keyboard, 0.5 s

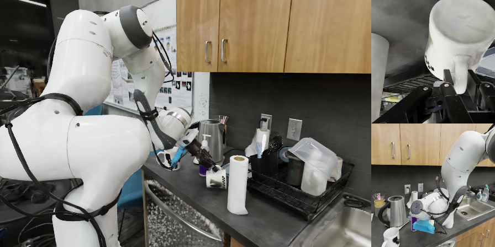R 131 421 877, 73 67 -9, 12 0 99, 24. Camera 517, 0 24 97, 100 0 0

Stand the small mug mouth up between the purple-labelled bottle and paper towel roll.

> d2 r2 i2 j20
